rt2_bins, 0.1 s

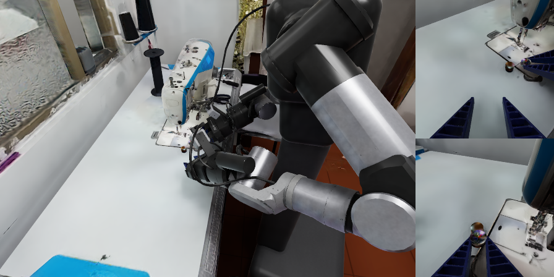R 310 78 36, 70 63 -34, 67 -75 -1, 20. L 254 200 79, 80 -38 -47, -43 -90 0, 40. Camera -20 658 652, 31 -67 -67, -91 -41 -1

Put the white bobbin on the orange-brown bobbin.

0 129 129 128 128 128 128 232 128 128 128 128 128 128 155
